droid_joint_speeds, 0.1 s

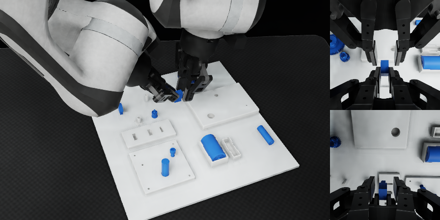R joints 1 18 14 -128 12 143 31, 515 -83 110, -7 19 -98, -95 -32 1, 28. L joints 12 24 -41 -131 -78 166 78, 505 -47 110, 20 -61 -77, -95 -32 0, 11. Camera -119 -2 700, 70 -4 -72, -5 -100 0

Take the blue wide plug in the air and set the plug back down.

[-0.03, 0.01, 0.02, 0.02, 0.02, -0.03, -0.03, 0.99, 0.00, -0.02, 0.01, -0.02, 0.04, -0.02, -0.03, 0.99]
